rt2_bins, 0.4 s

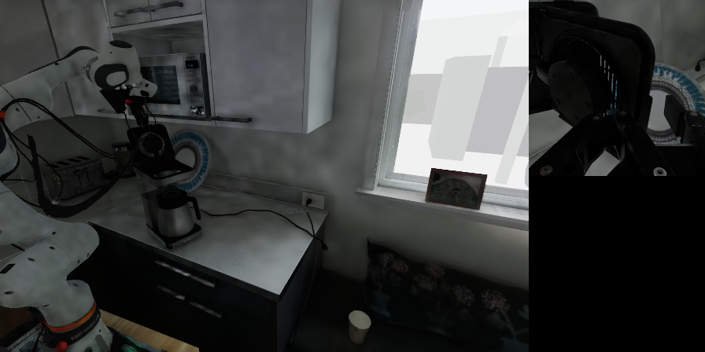R 552 197 691, 36 33 -88, 33 83 45, 38. Camera -299 -721 885, 86 35 -37, 37 -93 -2

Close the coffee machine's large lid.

0 127 128 128 128 128 128 145
